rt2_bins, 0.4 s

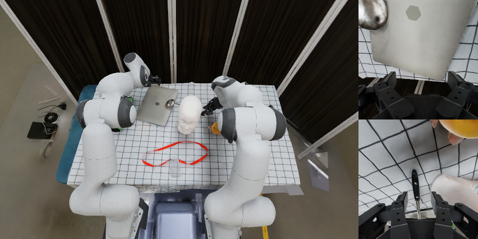R 609 -153 72, 6 60 -80, -95 28 14, 39. L 764 197 104, 24 -23 -94, 2 97 -23, 85. Camera -116 -35 1184, 50 3 -86, 6 -100 0

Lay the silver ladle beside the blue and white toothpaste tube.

0 129 134 122 128 128 128 136 136 127 124 128 127 121 0
